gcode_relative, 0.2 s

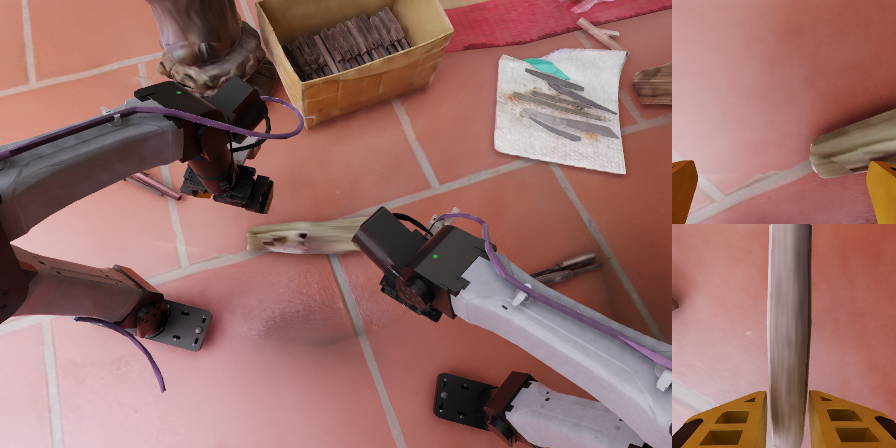R 149 -117 86, 17 -9 -98, -32 -95 3, 17. L 225 214 93, 3 0 -100, -1 -100 0, 84. Camera -5 -6 709, 35 5 -94, 24 -97 3

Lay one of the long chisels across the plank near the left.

T1 G91 G1 X-26.8 Y51.2 Z0.0 A-0.6 B-2.1 C9.0 S0.0
T2 G91 G1 X1.6 Y36.6 Z-0.4 A0.3 B-1.1 C18.1 S84.5
